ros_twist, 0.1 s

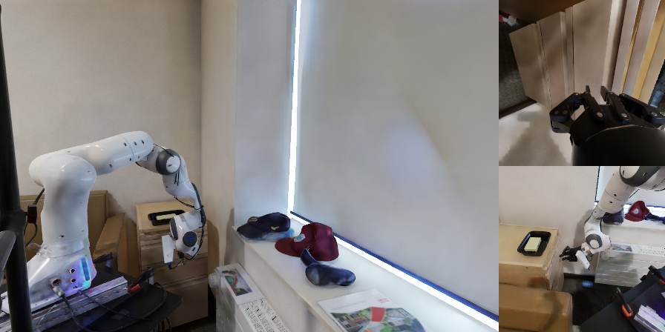R 635 160 -121, 51 70 -51, 30 40 86, 30. Camera -380 -806 543, 88 45 -13, 45 -89 2

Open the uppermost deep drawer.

twist: {linear: {x: 0.014, y: 0.012, z: -0.003}, angular: {x: 0.00, y: 0.00, z: 0.00}}
gripper: {position: 0.030}
